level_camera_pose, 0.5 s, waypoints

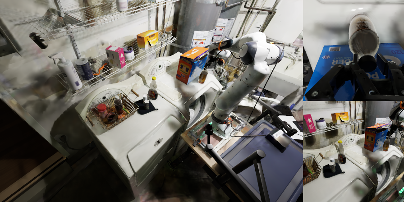R 564 813 1197, -20 96 18, -72 -2 -69, 36. Camera 988, 2 74 67, 100 -2 0
R641703549480596518428498431036

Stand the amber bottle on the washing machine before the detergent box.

R641702554479596521429500430000
